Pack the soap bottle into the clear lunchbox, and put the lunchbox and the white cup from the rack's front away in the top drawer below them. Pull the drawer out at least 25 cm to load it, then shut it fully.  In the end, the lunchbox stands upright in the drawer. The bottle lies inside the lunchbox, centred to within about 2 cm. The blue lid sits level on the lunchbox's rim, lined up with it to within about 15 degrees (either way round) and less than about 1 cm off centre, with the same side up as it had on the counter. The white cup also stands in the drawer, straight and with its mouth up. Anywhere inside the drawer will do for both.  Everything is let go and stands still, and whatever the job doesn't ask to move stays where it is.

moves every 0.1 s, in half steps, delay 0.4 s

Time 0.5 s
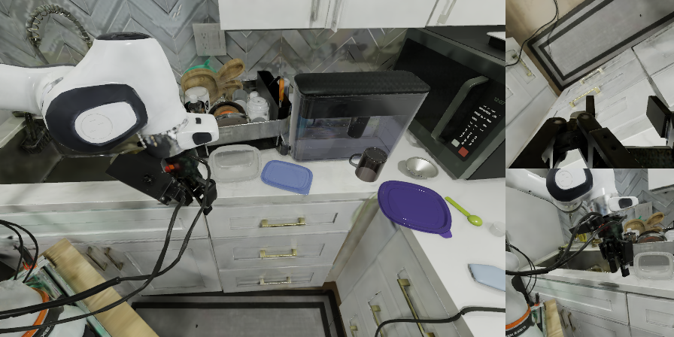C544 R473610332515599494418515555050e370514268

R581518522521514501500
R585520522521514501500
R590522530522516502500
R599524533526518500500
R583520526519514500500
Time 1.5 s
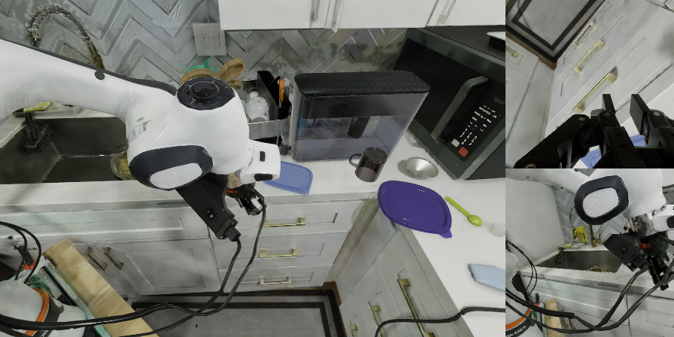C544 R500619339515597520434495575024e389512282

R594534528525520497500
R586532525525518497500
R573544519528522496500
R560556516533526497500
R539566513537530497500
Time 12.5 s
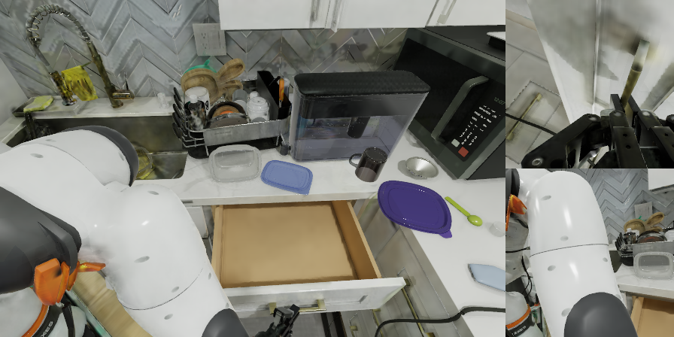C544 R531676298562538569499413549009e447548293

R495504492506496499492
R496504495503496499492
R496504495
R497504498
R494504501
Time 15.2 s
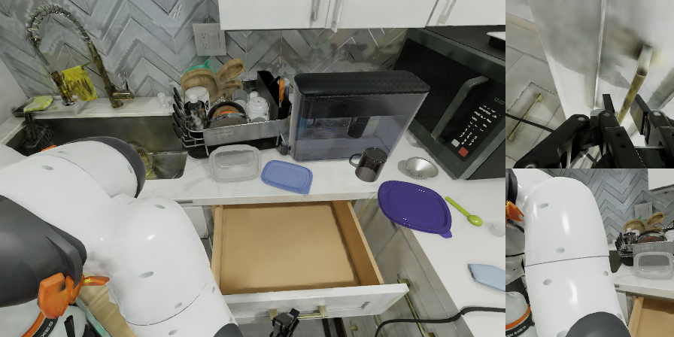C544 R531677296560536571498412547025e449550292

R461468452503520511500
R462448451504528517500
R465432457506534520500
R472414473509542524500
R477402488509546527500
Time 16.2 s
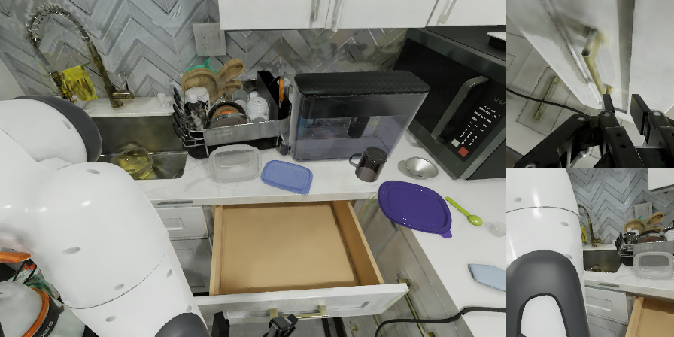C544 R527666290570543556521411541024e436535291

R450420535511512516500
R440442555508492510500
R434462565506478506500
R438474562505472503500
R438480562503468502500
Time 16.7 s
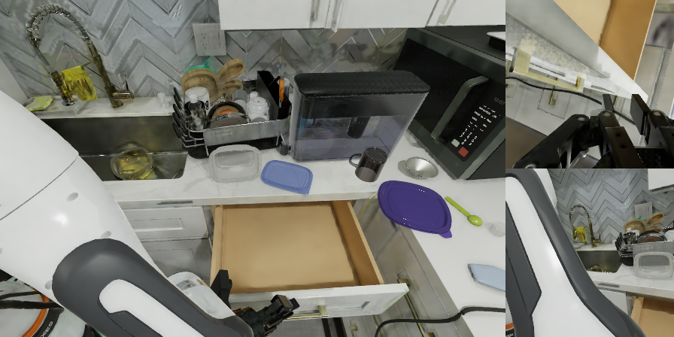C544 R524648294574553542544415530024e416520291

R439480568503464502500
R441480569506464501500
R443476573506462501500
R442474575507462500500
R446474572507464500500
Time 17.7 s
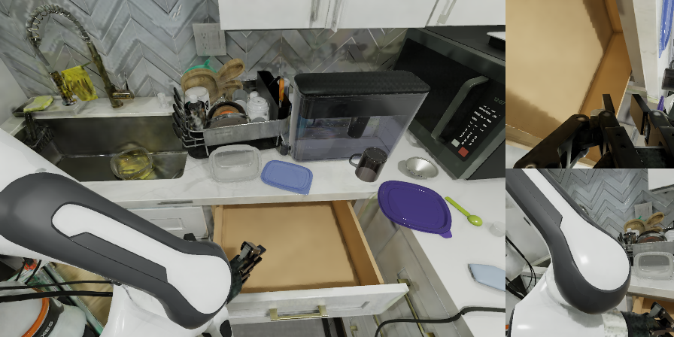C544 R506638321553551567533414540026e399514286

R469428610506448501500
R473424615504446500500
R475426616503446502500
R476428615503446502500
R478432611502446504500
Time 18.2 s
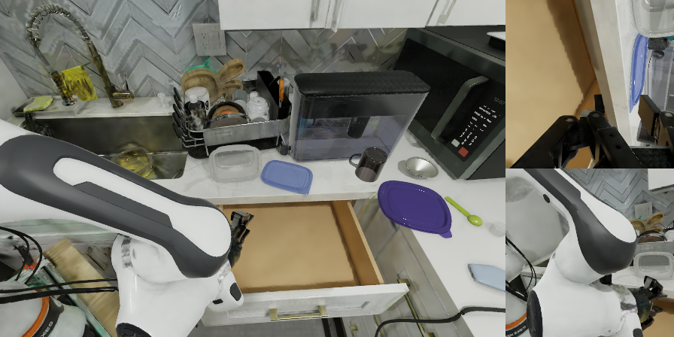C544 R499629338535548580521412544040e395513285

R480438608501448503500
R487454593500452504500
R491468582497458505500
R500492549496470507500
R508510521494482506500
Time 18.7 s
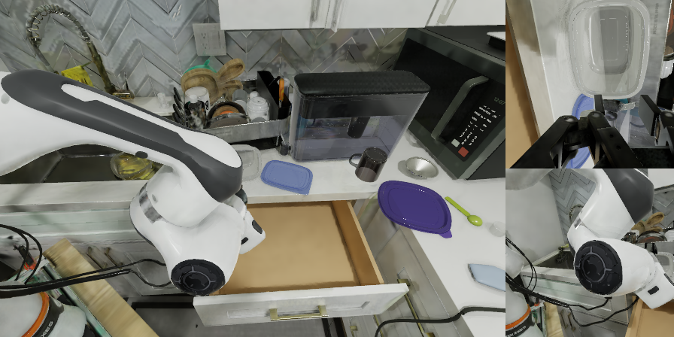C544 R492612362507544590503410544040e394513286

R510520499494490506500
R509522489494494506500
R507518488496494507500
R507516488496494507500
R509514489497496505500
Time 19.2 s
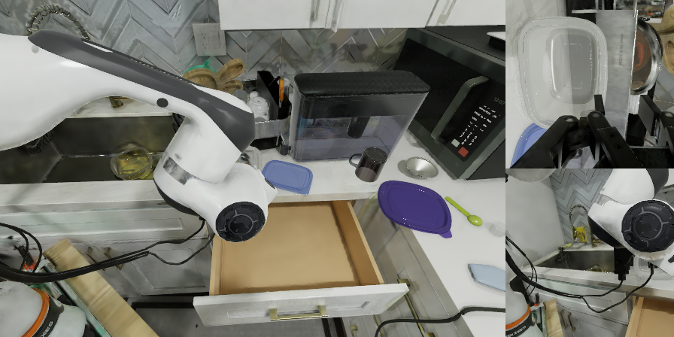C544 R489604376491543590494410542040e397514290

R510510492
R505506496
hold
hold
R497496501
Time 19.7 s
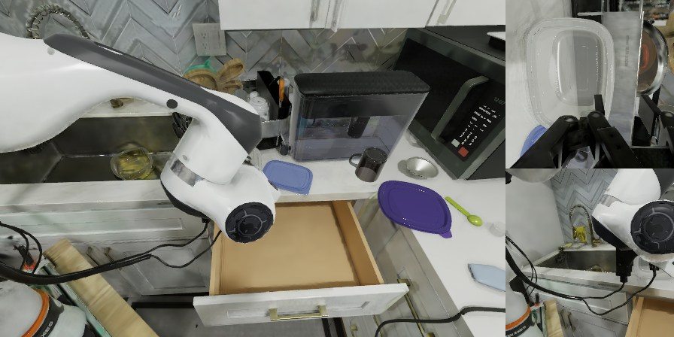C544 R490606375488544589495410544040e399514291

R498496499
R498496499
R497496501
R497496501
R497496501
R497496501
R497496501
R494504517
R491514534
R488524554
R489532566
R496536563
R502540558498506499500
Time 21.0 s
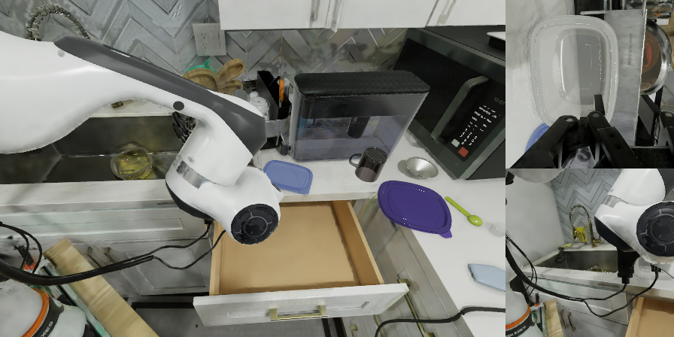C544 R491607375487544589495410544040e401515292

R507536549498506499500
R511532542499506497500
R513526536502506497500
R516524531502506497500
R515524528500506496500
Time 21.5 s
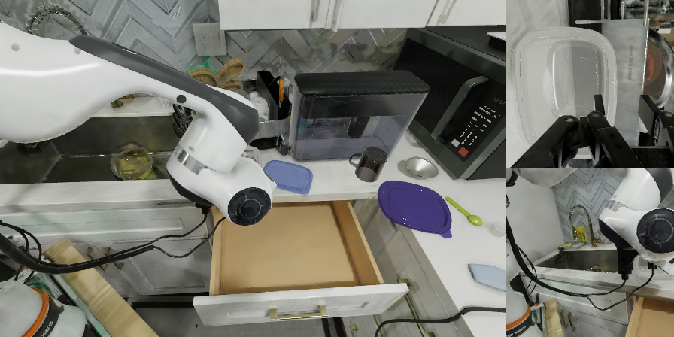C544 R486610384484545588495410544040e402515295

R515524528500506496500
R516524531500506496500
R514524530500506496500
R516522524500506496500
R516520519500504496500
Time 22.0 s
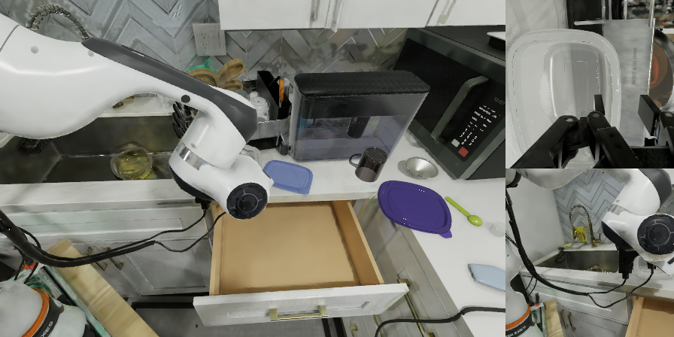C544 R486612388484544588497410544040e403516297

R517518515501504494500
R518516513501504494500
R516516512501506494500
R516516512500506496500
R513516510
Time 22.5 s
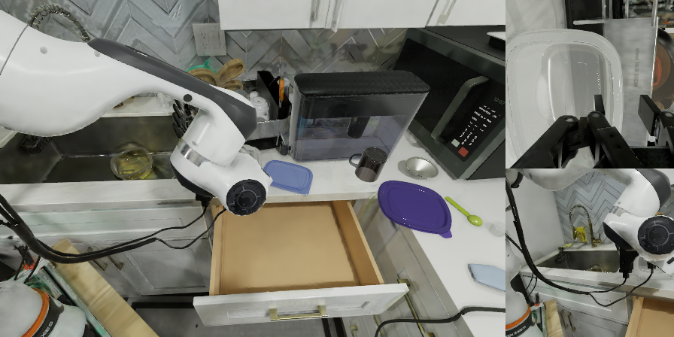C544 R485613390484544588497411545040e404516298

R506512509
R504506505
hold
hold
R501496498
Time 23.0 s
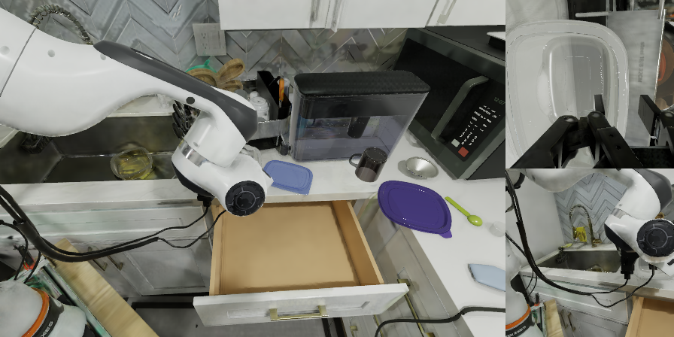C544 R487614392487544589496410544040e404517299

hold
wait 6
R498498496500500500460
R497498498500500500460
R497498498500500500464
R498498496500500500474
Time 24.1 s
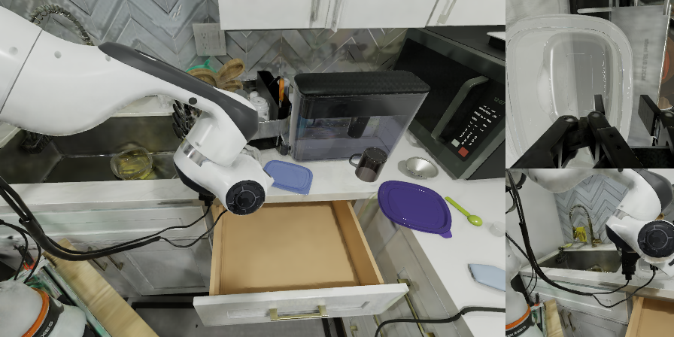C544 R488615392488545589496411545040e405517300

R497498498500500500483
R497500498500500500489
R497502498500500500489
R497502498500500500489
R497502498
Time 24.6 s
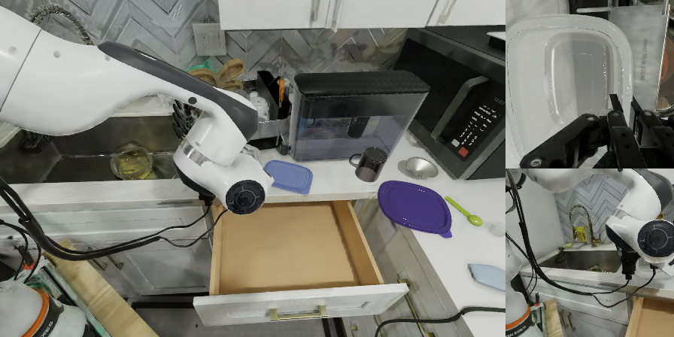C544 R488615392488545589496411544012e405517300

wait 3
R499482490
R501464484
R505452458493494496490
R510446435485490493490
R511460415476484490490
R513472404472482488490
R512486413474482489490
R512496413472480488490
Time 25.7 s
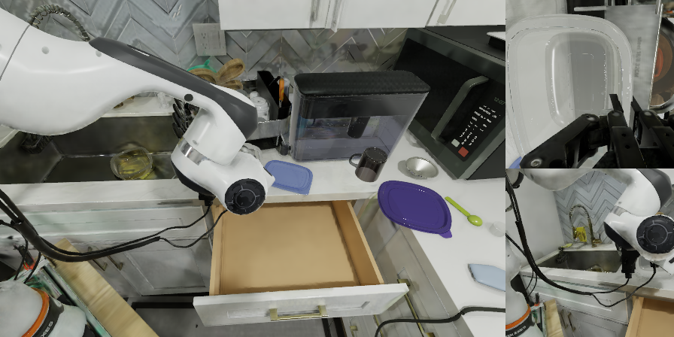C544 R488613391488545589495411544011e404516298

R514502412470478488490
R514504417471480489490
R518502415470480488490
R518502410470478488490
R519500413470480488490
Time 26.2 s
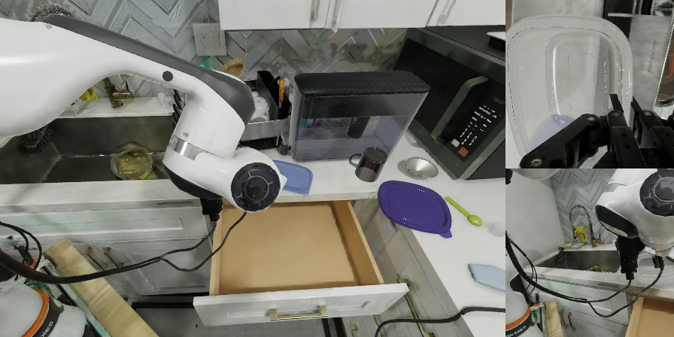C544 R491609374487559580482420557011e399514292

R527512415468478487490
R532524419465476485490
R527524437470480488490
R539542456470480488490
R552562469467478484490
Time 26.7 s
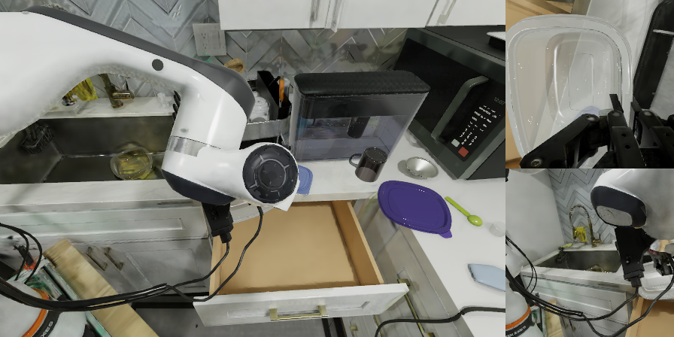C544 R494612356486575564466435568011e397514289

R557568477467478484490
R562582487467478484490
R567588495466478483490
R568586497466478483490
R570588497466478483490
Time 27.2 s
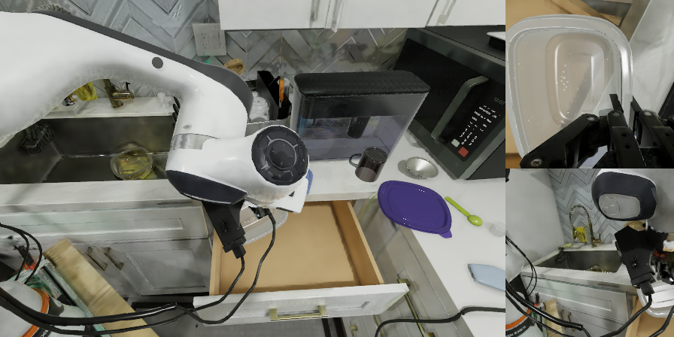C544 R498617346487586549453451574011e399514290

R573590496466476483490
R570586494466478483490
R571588495466478483490
R573588496464478482490
R570584497466478483490
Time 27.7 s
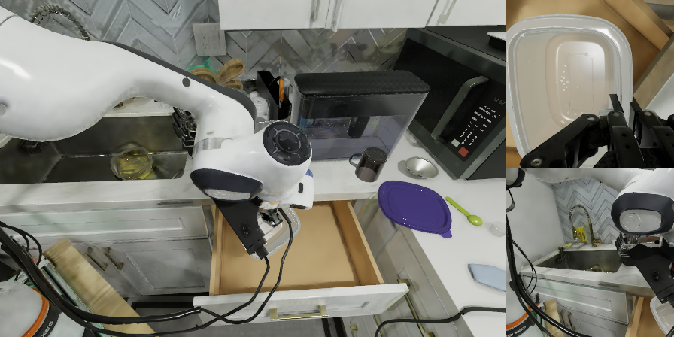C544 R506631344492595531441471575011e407517297

R570582497467480484490
R568578497469484485490
R564570495471486486490
R558560494475488487490
R548542495480492490490
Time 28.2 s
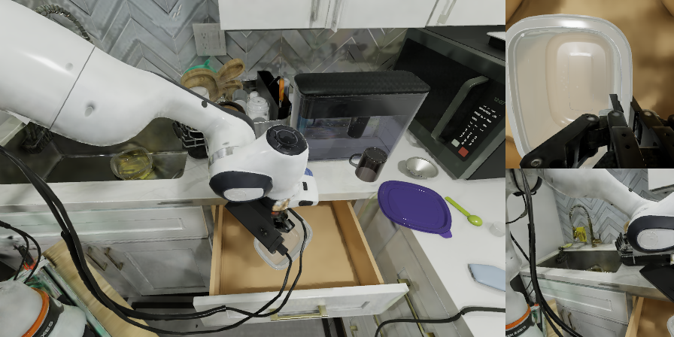C544 R515646343500599513429491570011e415523305

R544534494482494491490
R541528495484494492490
R538526495484494492490
R537526497485496493490
R534526498485496493490
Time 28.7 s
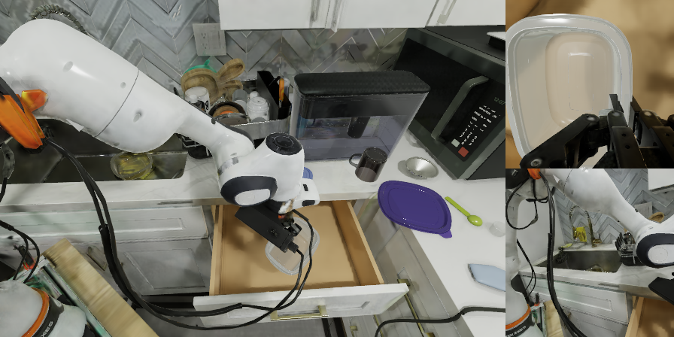C544 R521657342507600501424504565011e421529312

R534526498485496493490
R534524498485496493490
R533522497487496494490
R530516497489498495490
R527512498490498496490
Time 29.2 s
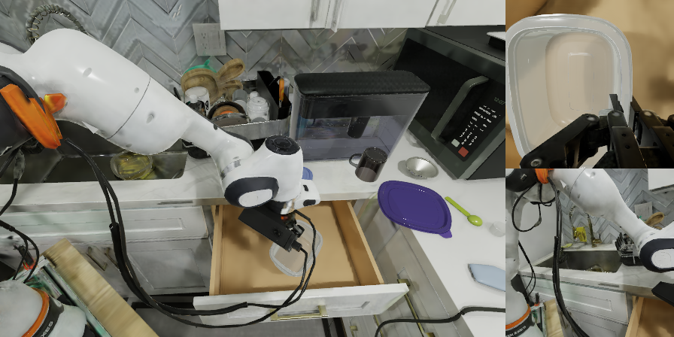C544 R523660342510599496422510562011e423531315

R524508499492500497490
R523506498492500497490
R523506498492500497490
R521506497492500497490
R517508499494500499490
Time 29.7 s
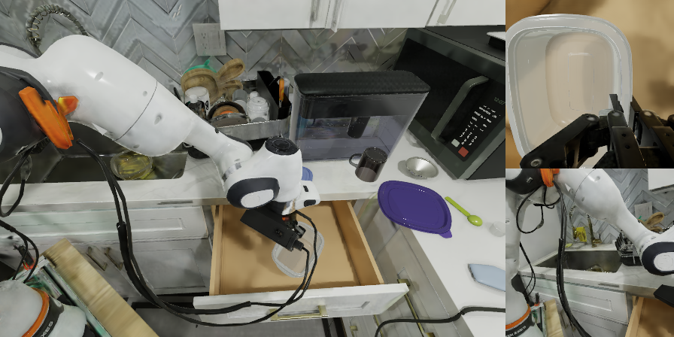C544 R525663342511599494421513560011e424533317

R512508500
R504504500
hold
R497496498
R495496497
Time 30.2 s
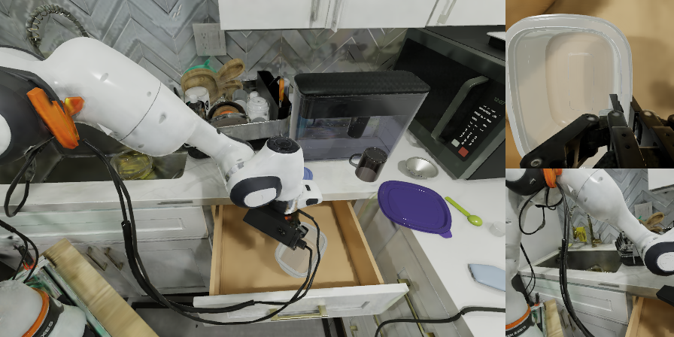C544 R527663341513599492421515560011e425534318

R494496499
R494496499
R496496500
R496496500
R496496500
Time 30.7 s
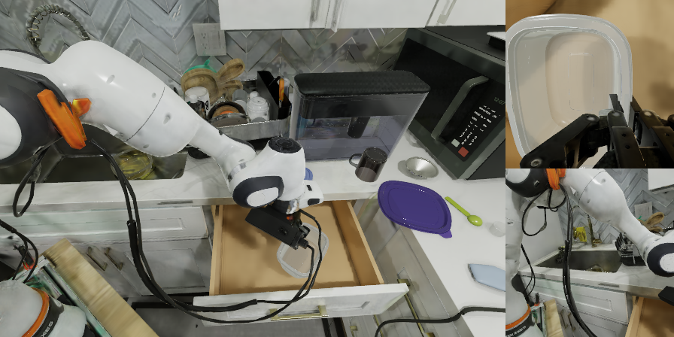C544 R528664341513599490422516560011e426535319

R497496501
R497514501
R497534501
R497552501
R499564502
R502568504501502498490
R507556507
R510548511505502496490
R511542512505502496490
R513538513507502497490
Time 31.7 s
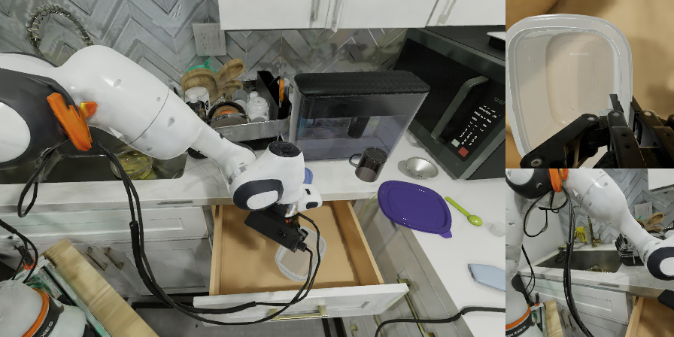C544 R527668340511599489421516560011e427537320

R513538513507502497490
R513532513507502497490
R514534511505502496490
R514534511505502496490
R514534511507502497490
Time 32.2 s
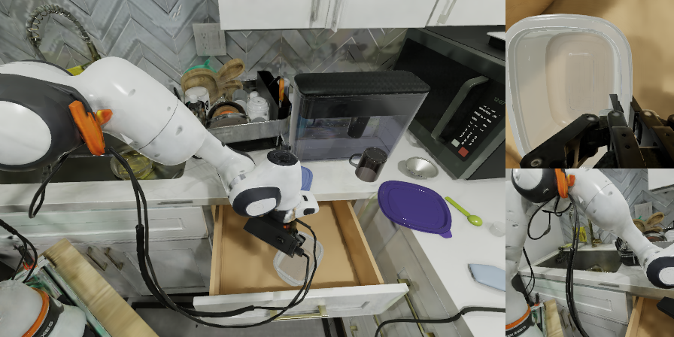C544 R526674340511599487421516560011e429540322

R513530513507502497490
R513524513508502495490
R514520511508500495490
R514518511507500497490
R513518510507500497490
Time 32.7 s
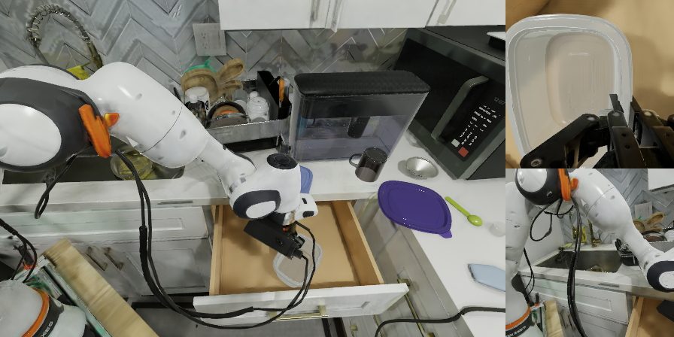C544 R526677340511599487421516560011e430541323

R510516506
R510512504
R506508501
R500506500
R497506501
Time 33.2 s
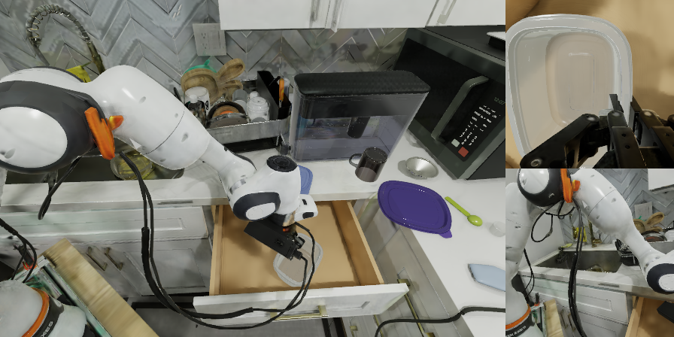C544 R527678341511599489422516561011e431542323

R496506502
R496506502
R496506502
R497504501
R496504500
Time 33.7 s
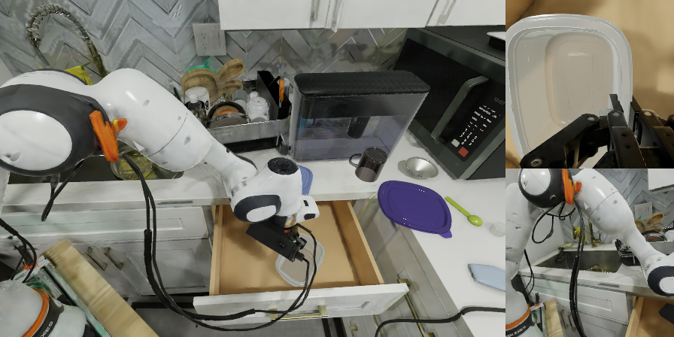C544 R529679341513599490422516560011e432543323

R496504500
R496504500
R496504500
R496504500500500500523
R496504500500500500523
R497504501500500500522
R504494498498502499513
R508482498
R510478499
R507480497
R500484496
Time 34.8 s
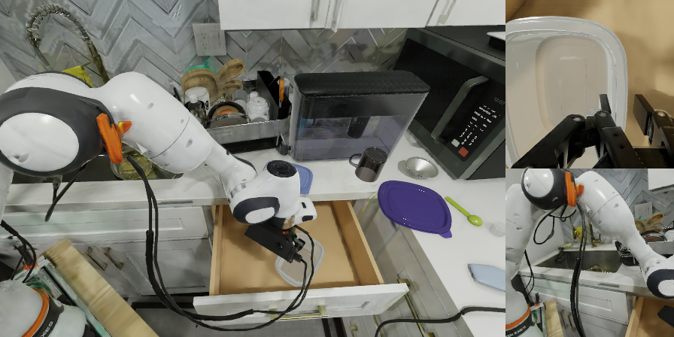C544 R527682342511599490421515560032e432544324

R495488497
R491490499
R489494498
R488498497
R490500496
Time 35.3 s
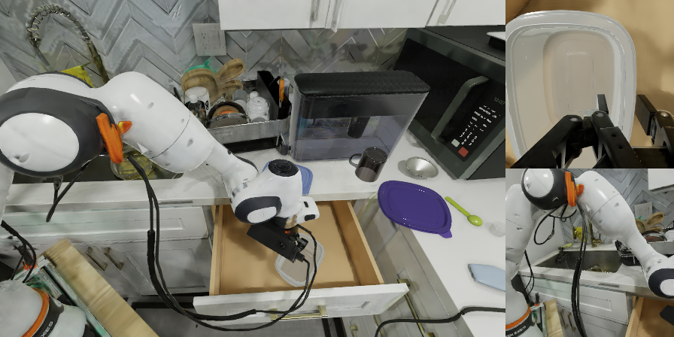C544 R529680341513599490422516560034e432544324

R492500495
R494478494
R496458495
R492424497506494499500
R487398502510490499500
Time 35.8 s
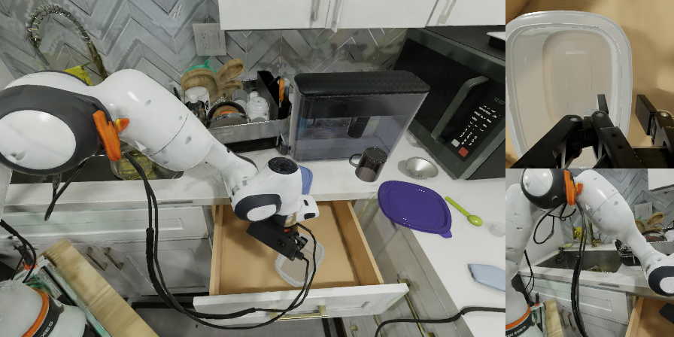C544 R529680342512599490422516561034e431543324

R471376501522482499500
R458364500531474500500
R446356499539470501500
R438354501547466501500
R434354508548464499500
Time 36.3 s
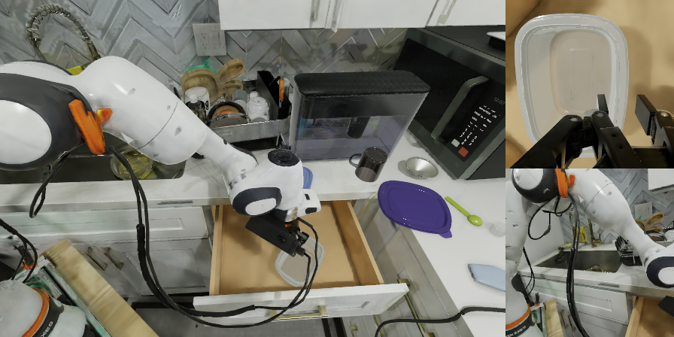C544 R528670342513599492422515561034e427538320

R433356513549464497500
R428364526550464496512
R425372538548464495512
R420384554548464495509
R416392563546464494500
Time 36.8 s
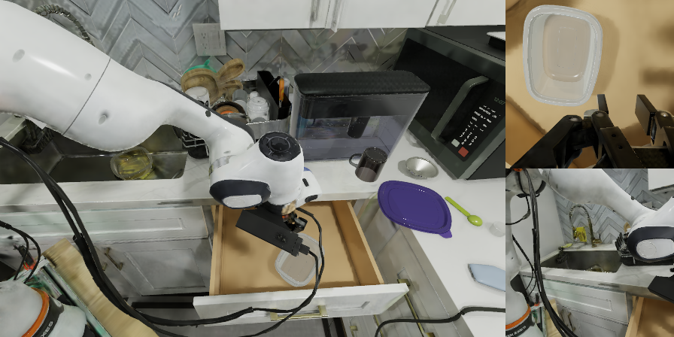C544 R520645342511598517413501548034e415523305

R416396570547464492500
R418398571547466492500
R419396570547468492500
R422396569547468492500
R422396569547468492500
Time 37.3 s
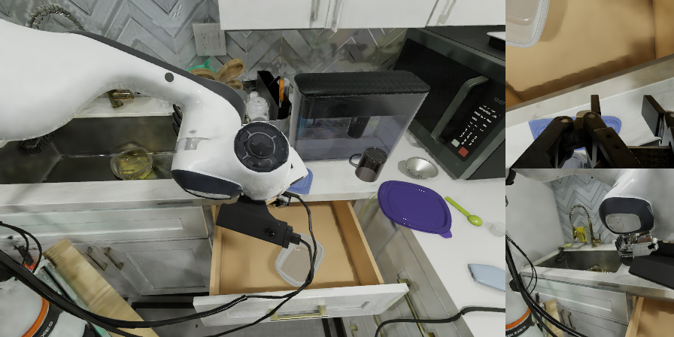C544 R505622351504588547404489527046e400515292

R423396570547468492500
R434414572543472491500
R446432572539476491500
R459450566533482492500
R466468573530484493500
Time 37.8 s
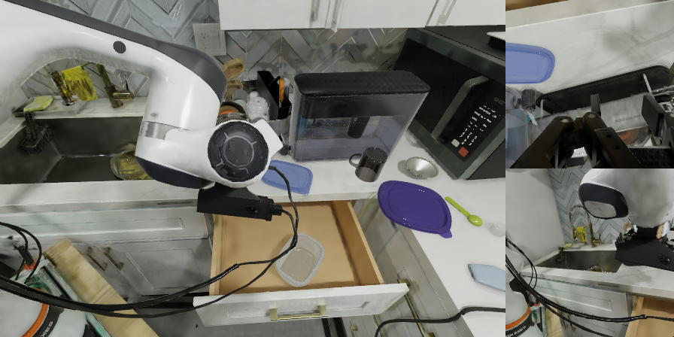C544 R488603364491571570401485503046e389512285

R472480579528486494500
R472486586528486494500
R489494566520490494500
R492502570519490493500
R495504577520490494500
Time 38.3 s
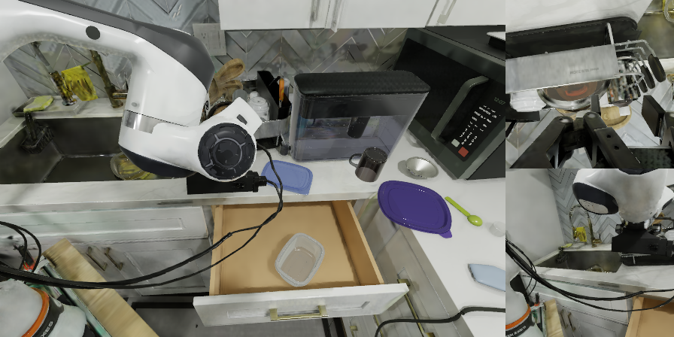C544 R475592377480554582402487484046e385512283

R491506591522488495500
R499508577518492494500
R500508583518490494500
R505504583519490493500
R505502583520490494500
